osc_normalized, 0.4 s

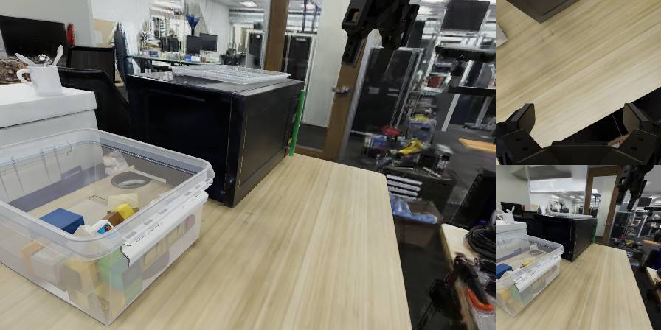R 401 -63 324, 10 1 -100, -47 -88 -5, 85. Camera 378 414 332, 36 -84 -41, -90 -43 10

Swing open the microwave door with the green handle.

[0.353, -0.653, -0.070, -0.092, -0.161, 0.361, -1.00]
